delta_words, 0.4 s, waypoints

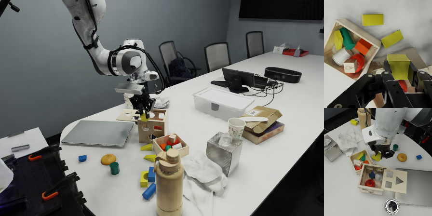R -88 455 843, 10 99 -5, -85 11 51, 29. Camera 646, -1 44 90, 100 1 0

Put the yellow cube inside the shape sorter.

R right 34 up 13 away 54 tipnear 2 ccw 19 tipright 3 close 29
